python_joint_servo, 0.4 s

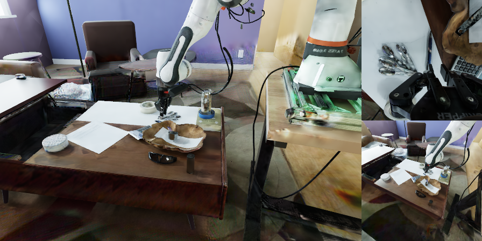R joints -5 80 -1 -76 6 162 0, 656 -77 76, 8 1 -100, 21 98 2, 23. Camera 198 890 621, 30 -82 -48, -94 -34 0
arm.servo_j([-0.093, 1.398, -0.021, -1.321, 0.110, 2.820, -0.005])
arm.gripper.move(0.023)

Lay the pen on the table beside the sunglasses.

arm.servo_j([-0.098, 1.560, -0.034, -1.067, 0.091, 2.662, 0.005])
arm.gripper.move(0.026)
